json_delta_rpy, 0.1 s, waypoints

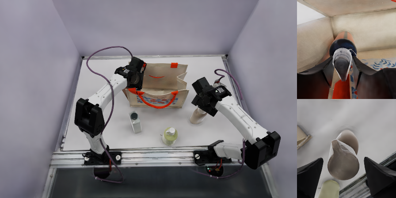R 228 -254 171, 40 -33 -86, -63 -78 1, 78. L 381 120 166, 54 -8 -84, -15 -99 0, 33. Camera -167 50 963, 50 0 -87, -1 -100 0

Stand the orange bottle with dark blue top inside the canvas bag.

{"right": {"position": {"x": 0.0, "y": -0.3, "z": 0.1}, "rotation": {"roll": -0.4, "pitch": -0.3, "yaw": -0.4}, "grip": 0.89}, "left": {"position": {"x": -0.3, "y": 0.2, "z": 0.0}, "rotation": {"roll": 0.0, "pitch": 0.1, "yaw": 0.0}, "grip": 0.00}}
